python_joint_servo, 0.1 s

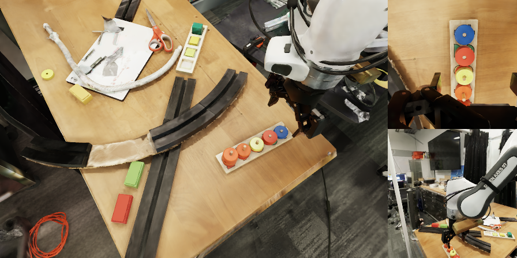R joints 11 2 11 -140 -2 143 39, 453 180 127, 0 0 -100, 28 96 0, 82. Camera 800 242 635, -32 -33 -89, -71 70 0
arm.servo_j([0.189, 0.037, 0.187, -2.438, -0.034, 2.488, 0.687])
arm.gripper.move(0.082)

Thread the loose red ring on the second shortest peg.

arm.servo_j([0.180, 0.025, 0.192, -2.449, -0.027, 2.486, 0.677])
